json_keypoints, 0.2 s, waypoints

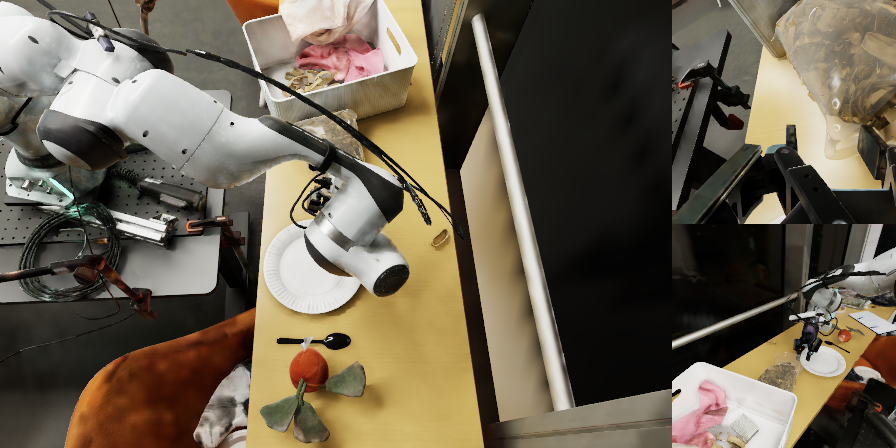R 593 -73 96, -33 79 -51, 89 8 -44, 49. Camera 618 -590 956, 0 46 -89, 100 0 0
{"arm": {"points": [631.6, -167.8, 157.6, 561.8, -75.3, 111.2, 623.4, -69.8, 80.7]}}

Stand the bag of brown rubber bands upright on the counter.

{"arm": {"points": [628.3, -156.9, 147.9, 556.6, -68.2, 97.4, 618.2, -61.2, 68.5]}}
